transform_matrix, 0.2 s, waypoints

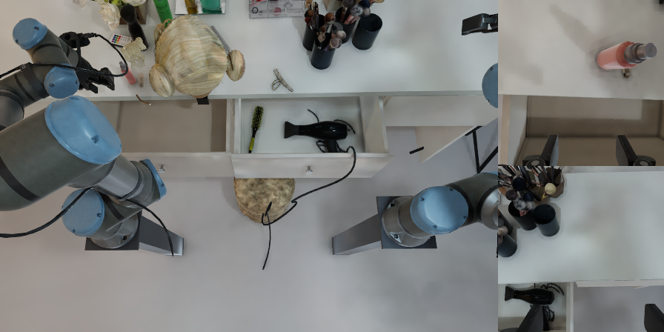R 377 -513 419, 45 -2 -89, -2 -100 2, 88. L 416 491 110, 10 -18 -98, 7 -98 19, 55. Camera -160 16 1117, 30 1 -95, 0 -100 -1
right matrix: 0.890 -0.017 0.455 0.377 -0.008 -1.000 -0.021 -0.513 0.455 0.015 -0.890 0.419; gripper: 0.088
left matrix: 0.993 0.066 0.099 0.416 0.083 -0.980 -0.181 0.491 0.085 0.188 -0.978 0.110; gripper: 0.055

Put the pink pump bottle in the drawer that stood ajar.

left matrix: 0.902 0.428 0.060 0.458 0.432 -0.891 -0.140 0.472 -0.007 0.152 -0.988 0.130
